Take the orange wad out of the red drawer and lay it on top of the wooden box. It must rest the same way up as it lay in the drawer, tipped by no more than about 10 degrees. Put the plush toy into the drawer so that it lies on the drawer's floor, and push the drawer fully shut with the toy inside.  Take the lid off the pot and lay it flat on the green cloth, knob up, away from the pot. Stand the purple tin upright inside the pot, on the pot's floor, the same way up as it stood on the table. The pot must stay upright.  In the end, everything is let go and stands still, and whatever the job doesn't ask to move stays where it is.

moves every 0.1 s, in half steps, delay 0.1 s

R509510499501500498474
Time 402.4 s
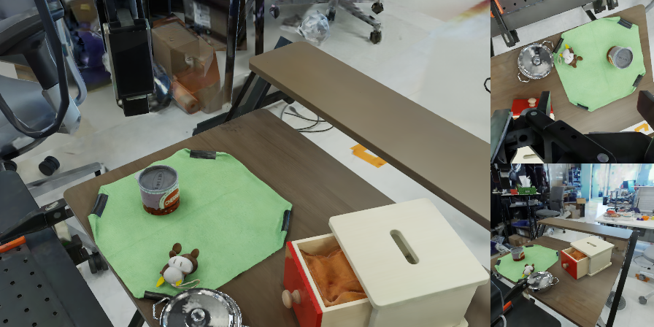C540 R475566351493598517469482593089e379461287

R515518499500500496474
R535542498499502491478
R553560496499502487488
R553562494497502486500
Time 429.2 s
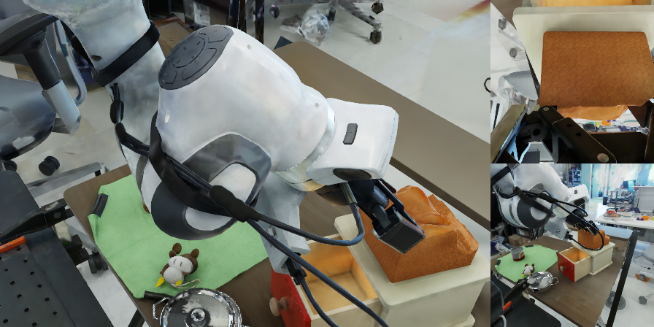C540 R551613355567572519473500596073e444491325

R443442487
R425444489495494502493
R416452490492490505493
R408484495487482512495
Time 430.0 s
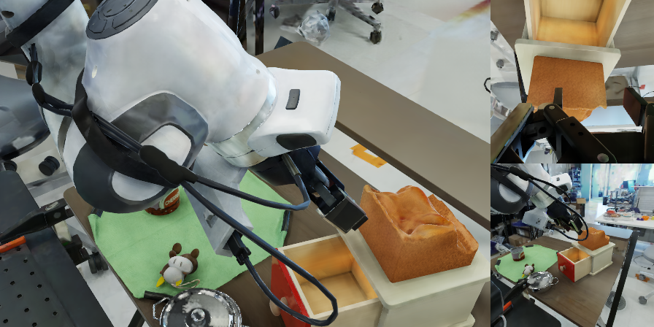C540 R530609355556580521459505591066e433479320

R440528507485476518500
R438530507482472519500
R454522504486478514500
R448524508486476516500
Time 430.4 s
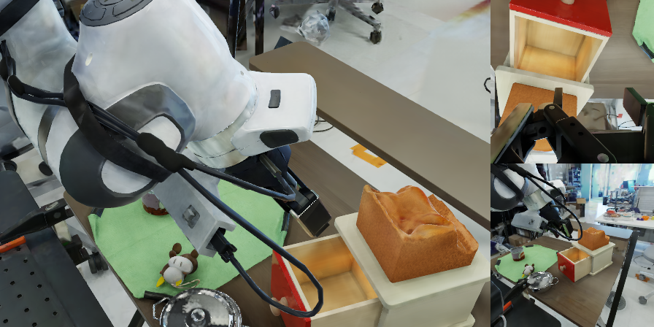C540 R519615357545587521445508583066e431477317

R441528510483474517500
R429536512480468520500
R422540514479466522500
R420542513479466522500
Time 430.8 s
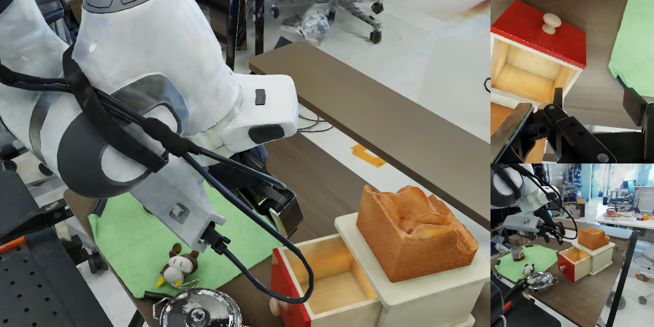C540 R509620359533593519433509573066e431476314

R422542514479466522500
R450528509486476516500
R449528511486476516500
R449530511485476518500
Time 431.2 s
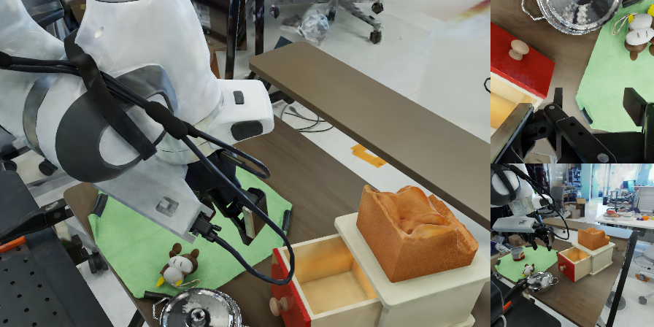C540 R497626361519597513420508560066e431475313

R460526511488480515500
R461528513489482513500
R467528515491482512500
R467530513491484512500
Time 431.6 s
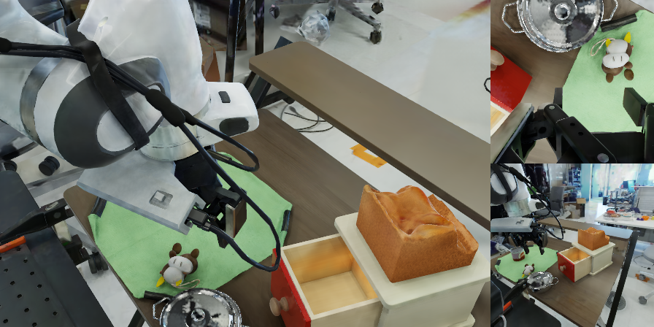C540 R488629362510599507413505549066e431475313

R475528514494488511500
R482528515495490509500
R488526515495492507500
R492526516495494507500
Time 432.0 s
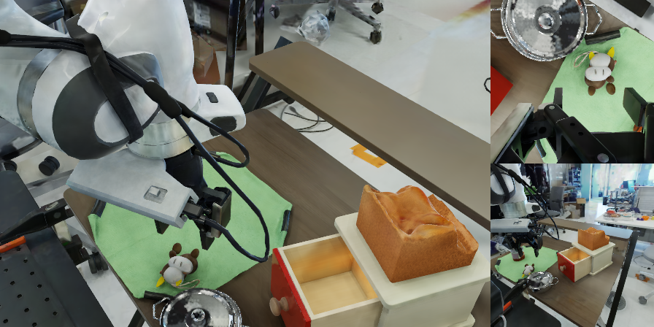C540 R482631362505600503409503542066e431475314

R494524517497494507500
R497524520498494506500
R503520520
R504522518499498504500
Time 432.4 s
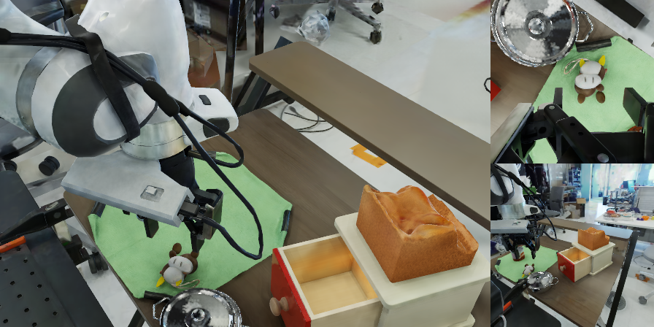C540 R479633362502600501407502537066e431476314

R504522518499498504500
R506520519
R509518521
R513516522
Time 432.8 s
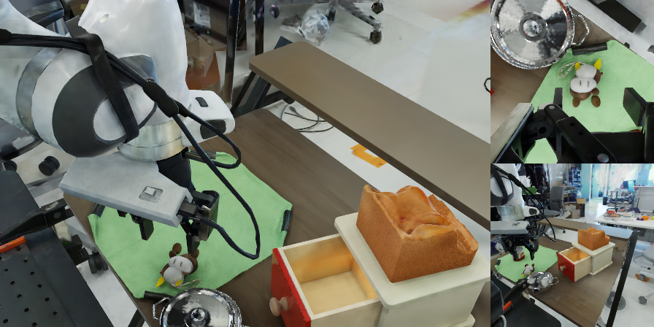C540 R477634362501600500407501536066e432476314

R514514520
R513514518
R508512512
R506508507
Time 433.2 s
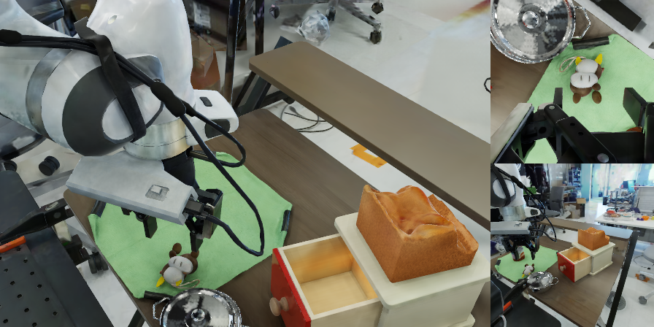C540 R479635364500600500406500535066e433478315

R502502501
hold
R500496496
R500494496
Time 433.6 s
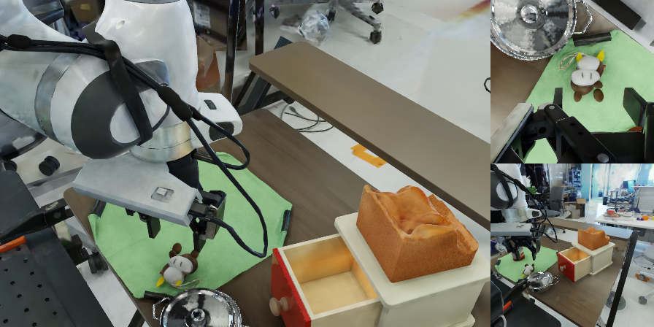C540 R479636365500600500406500535066e435479316

R500494496
R499494497
R499494497
R499494497
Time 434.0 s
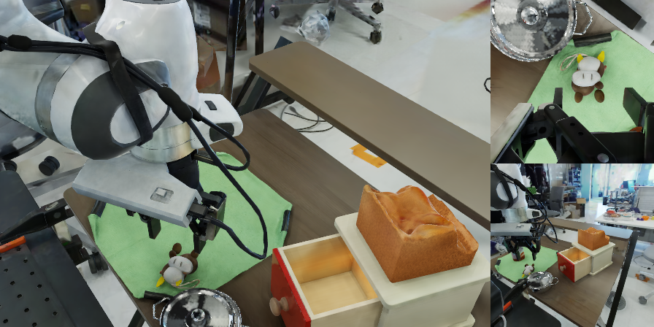C540 R479636365500600500407500536066e435479316

R499494497
R499494497
R497496497
R497498497
R495498496
R494500498
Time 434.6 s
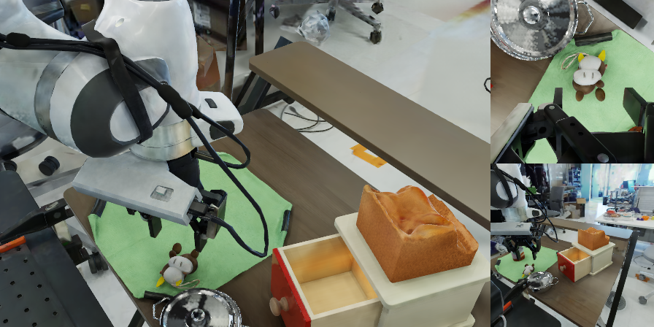C540 R480636365500600500407500536066e434478316

hold
hold
hold
hold
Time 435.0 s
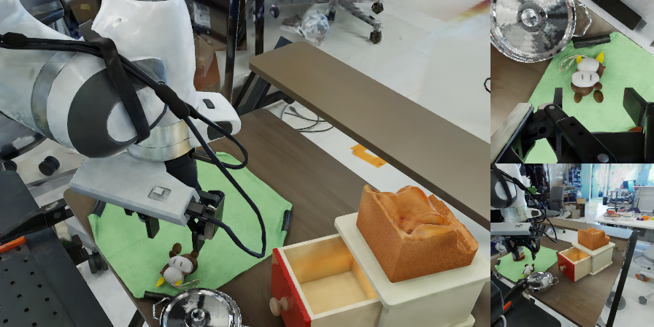C540 R479636365500600500407500536066e434478316

hold
R503510503
R507520505
R506544507
R507568509
R508578514
R511584517
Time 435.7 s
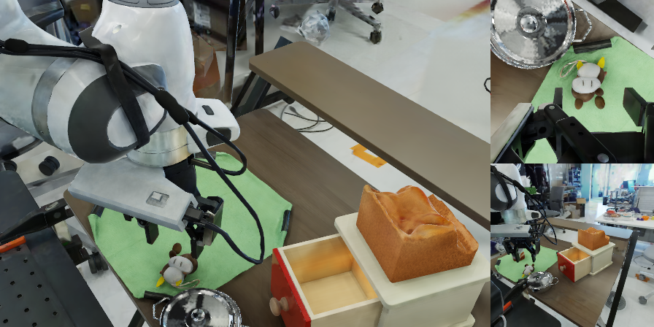C540 R478638363500600498407501537066e435480318

R513572518
R515560516
R513544516
R512532513
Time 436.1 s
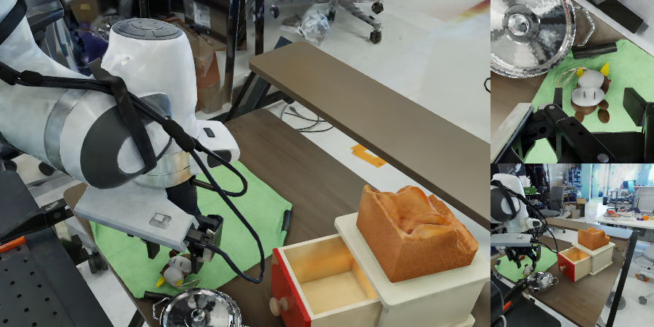C540 R478646364499600498407500537066e439484321

R510524512
R508520512
R508518512
R508518512
R508518512504498500460
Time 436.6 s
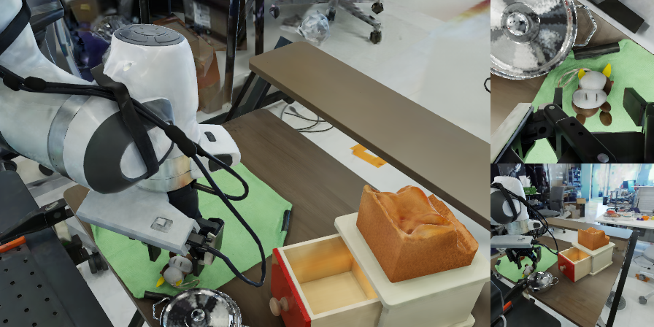C540 R478647364499600498407500537066e440486322

R508518512504498500460
R507518509503498499460
R506516507503498499460
R504512501502500501460
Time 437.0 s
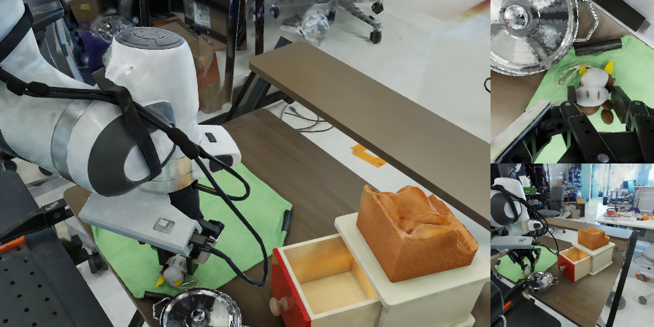C540 R479648365500600499407500536037e441487322

R502506501502500501467
R500506500502500501470
R498506499499500502470
R498506499499500502471
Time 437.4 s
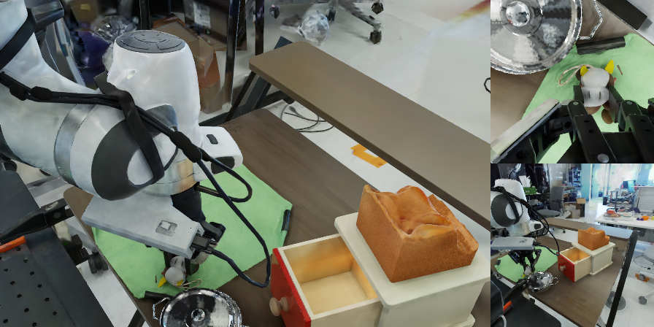C540 R480649365500600500407500536030e441487322

R498506499
R498506499
R498504499
R498504499
R494492498
R491478495
R494440493
R496400494499502502490
R505362487497508501490
R511334476497512501490
